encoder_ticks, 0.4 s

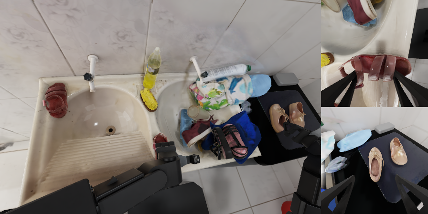R joints -1 30 -28 -108 -22 -12 66, 380 -540 100, 70 -43 -57, -51 -86 1, 97. L joints 80 -42 -101 116 55 -11 -63, 376 108 66, 28 -18 -94, -96 4 -29, 77. Camera 337 240 638, 39 -25 -89, -21 -96 18
2036,2387,1728,817,1798,1908,2803,97,2959,1567,896,3366,2673,1922,1326,77

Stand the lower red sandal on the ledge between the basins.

2036,2387,1727,817,1798,1908,2803,98,2959,1567,896,3364,2673,1921,1327,98
